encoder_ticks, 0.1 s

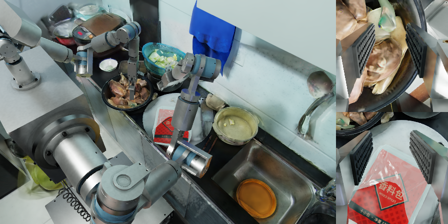R joints 155 -97 -99 -86 40 120 -31, 469 -12 269, 24 54 -81, 95 -32 7, 40. L joints -134 -91 139 -93 -49 123 -21, 401 181 109, -19 -4 -98, -70 -69 16, 33. Camera -21 -562 979, 43 47 -77, 74 -67 1
3809,944,918,1075,2504,3408,1692,40,522,1015,3625,991,1490,3451,1813,33

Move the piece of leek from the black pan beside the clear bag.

3809,944,918,1075,2504,3408,1692,42,525,1018,3622,991,1489,3448,1818,35
